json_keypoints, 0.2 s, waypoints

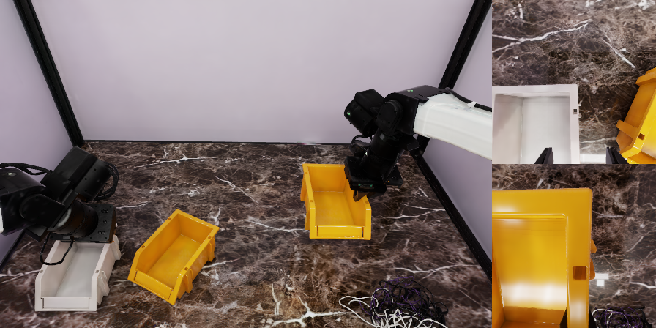R 336 -234 165, 15 7 -99, 0 -100 -7, 9. L 257 301 143, 52 4 -85, 2 -100 -4, 39. Camera -169 10 671, 77 0 -64, 1 -100 1
{"right": {"points": [317.6, -242.1, 283.5, 335.8, -219.1, 166.2, 335.8, -248.1, 164.2]}, "left": {"points": [193.9, 296.2, 245.2, 257.2, 271.6, 141.9, 256.0, 330.9, 144.1]}}

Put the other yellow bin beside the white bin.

{"right": {"points": [317.4, -242.0, 283.5, 335.8, -223.6, 165.9, 335.8, -243.5, 164.5]}, "left": {"points": [180.5, 267.5, 252.7, 235.0, 236.4, 146.1, 241.1, 296.1, 148.7]}}
